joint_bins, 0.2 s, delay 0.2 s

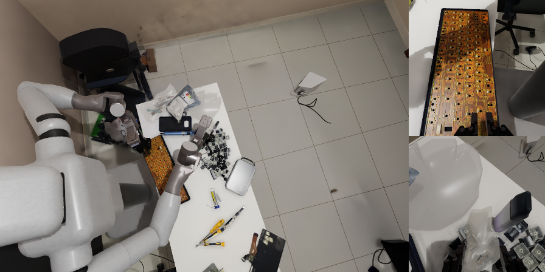R joints 42 -5 -62 -61 40 48 -12, 505 183 24, 46 46 -76, 71 -71 0, 48. L joints 49 50 -12 -128 -7 8 -57, 195 150 59, 12 -75 -65, -99 -15 0, 11. Camera 409 -80 1132, 7 21 -97, 96 -29 1

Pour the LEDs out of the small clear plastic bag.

128 128 129 126 128 130 127 162 128 128 128 128 128 128 128 40
